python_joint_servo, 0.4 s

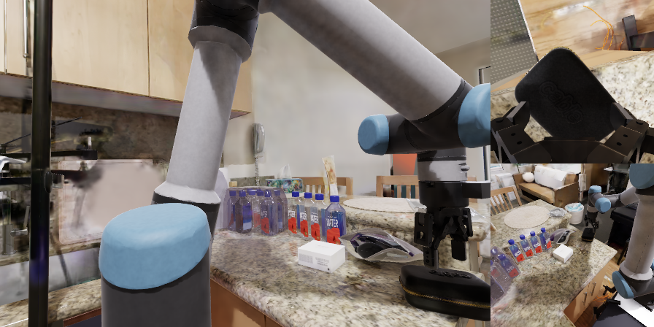R joints -213 -77 114 -127 -90 73, 498 -160 89, -1 0 -100, -96 27 1, 85. Camera -94 -283 280, 63 78 2, 78 -63 -4
arm.servo_j([-3.711, -1.336, 1.997, -2.224, -1.570, 1.277])
arm.gripper.move(0.085)

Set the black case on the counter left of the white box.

arm.servo_j([-3.709, -1.341, 1.998, -2.232, -1.571, 1.278])
